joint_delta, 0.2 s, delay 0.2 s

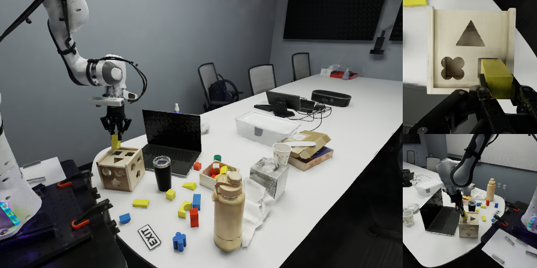R joints 22 22 11 -131 -9 136 -2, 377 247 204, -23 -17 -96, -65 76 2, 29. Camera 118 -656 629, 58 69 -44, 76 -64 -2

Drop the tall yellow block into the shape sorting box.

R511509497513492486520471
